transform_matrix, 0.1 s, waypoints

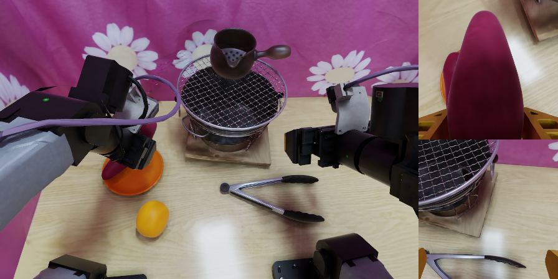R 214 -208 215, 76 7 -65, 9 -100 0, 92. L 255 151 146, 46 -12 -88, -47 -88 -12, 48. Camera -49 44 585, 58 -10 -81, -9 -99 6
right matrix: 0.642 0.089 0.761 0.214 0.060 -0.996 0.066 -0.208 0.764 0.003 -0.645 0.215; gripper: 0.092
left matrix: 0.758 -0.467 0.456 0.255 -0.468 -0.876 -0.119 0.151 0.455 -0.124 -0.882 0.146; gripper: 0.048

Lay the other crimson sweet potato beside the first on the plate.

right matrix: 0.645 0.079 0.760 0.214 0.053 -0.997 0.059 -0.209 0.763 0.002 -0.647 0.215; gripper: 0.093
left matrix: 0.731 -0.504 0.460 0.246 -0.490 -0.857 -0.160 0.160 0.475 -0.108 -0.873 0.112; gripper: 0.043
